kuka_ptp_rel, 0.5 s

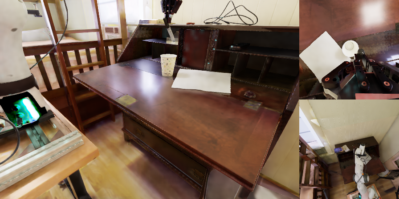R joints 26 39 -62 -76 34 88 -16, 635 -158 279, -13 7 -99, 27 96 4, 18. Camera -34 -640 281, 65 59 -48, 67 -74 -1

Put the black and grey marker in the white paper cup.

PTP_REL {A1 -1.94, A2 1.18, A3 0.69, A4 2.11, A5 0.07, A6 -1.92, A7 0.14}
GRIP(0.4)
